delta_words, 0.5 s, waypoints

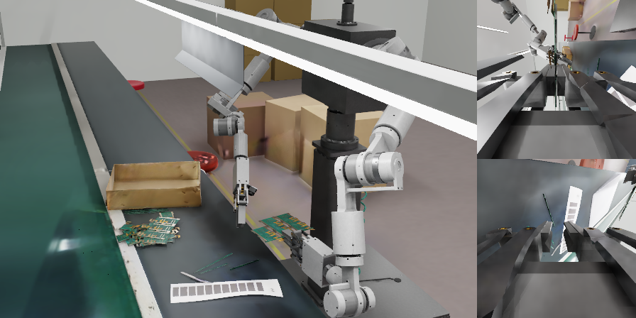R 7 803 1618, 0 70 -72, 16 -71 -69, 18. L 137 745 1411, -43 0 90, 1 100 0, 2. Camera 917, 0 34 94, 100 0 0

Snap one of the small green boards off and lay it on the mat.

R left 50 up 70 away 100 tipaway 5 cw 21 tipright 9 open 2 L left 1 tipaway 0 close 2
